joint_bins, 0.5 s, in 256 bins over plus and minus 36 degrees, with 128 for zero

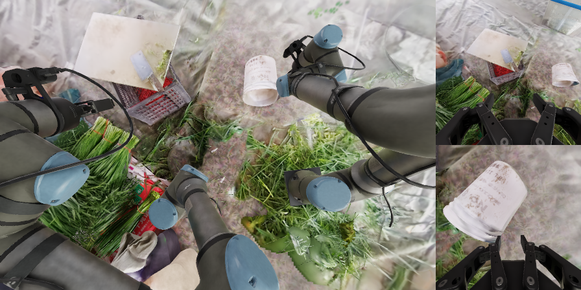R joints -82 -112 -120 -32 97 -22, 539 -328 198, 12 13 -98, 51 -86 -5, 50. L joints -45 -54 -111 -84 72 40, 373 365 615, 48 2 -87, 1 -100 -1, 88. Camera 142 -17 1049, 13 11 -99, -14 -98 -13

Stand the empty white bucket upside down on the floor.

113 105 165 83 145 146 145 128 128 128 128 128 128 255
